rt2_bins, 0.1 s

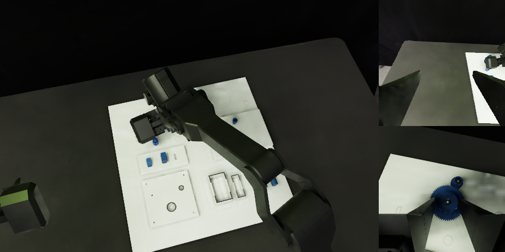R 538 -50 32, 51 10 -85, 20 -98 0, 38. L 347 252 281, 77 0 -64, 1 -100 1, 85. Camera 150 0 760, 43 -12 -90, -26 -97 1

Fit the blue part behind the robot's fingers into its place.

0 126 124 135 127 130 129 159 128 128 128 128 128 128 2
